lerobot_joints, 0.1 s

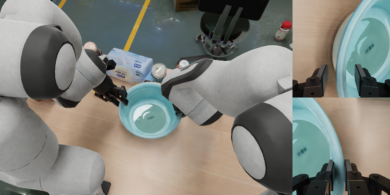R joints 49 4 -15 -155 59 163 -69, 362 -23 92, 5 32 -95, 4 -95 -32, 12. L joints 7 -2 -2 -160 -54 143 6, 349 214 93, 2 -49 -87, 4 -87 49, 34. Camera -109 -14 968, 49 13 -86, 26 -97 0
{"right_j1.pos": 48.7, "right_j2.pos": 3.6, "right_j3.pos": -14.9, "right_j4.pos": -154.6, "right_j5.pos": 59.3, "right_j6.pos": 163.1, "right_j7.pos": -69.2, "right_grip.pos": 14, "left_j1.pos": 7.0, "left_j2.pos": -1.8, "left_j3.pos": -1.9, "left_j4.pos": -159.9, "left_j5.pos": -54.2, "left_j6.pos": 143.3, "left_j7.pos": 5.6, "left_grip.pos": 40}

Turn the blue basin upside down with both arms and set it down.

{"right_j1.pos": 48.7, "right_j2.pos": 3.6, "right_j3.pos": -14.9, "right_j4.pos": -154.6, "right_j5.pos": 59.3, "right_j6.pos": 163.1, "right_j7.pos": -69.2, "right_grip.pos": 0, "left_j1.pos": 7.0, "left_j2.pos": -1.8, "left_j3.pos": -1.9, "left_j4.pos": -159.9, "left_j5.pos": -54.3, "left_j6.pos": 143.3, "left_j7.pos": 5.8, "left_grip.pos": 0}
